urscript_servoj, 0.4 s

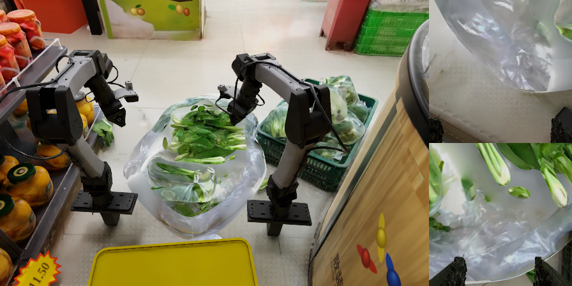R joints 27 84 81 -73 -6 -28, 255 -146 319, 16 21 -96, 83 -56 1, 45. L joints 3 76 74 -81 11 57, 230 282 313, 12 -18 -98, -82 -58 1, 66. Camera -532 -103 917, 74 4 -67, 6 -100 1
servoj([0.4763, 1.4590, 1.4150, -1.2796, -0.1115, -0.4950]) # right
rq_move(132) # right
servoj([0.0528, 1.3210, 1.2900, -1.4201, 0.1927, 0.9871]) # left
rq_move(75) # left

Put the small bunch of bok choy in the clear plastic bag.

servoj([0.4404, 1.4889, 1.4543, -1.2980, -0.1304, -0.5222]) # right
rq_move(78) # left
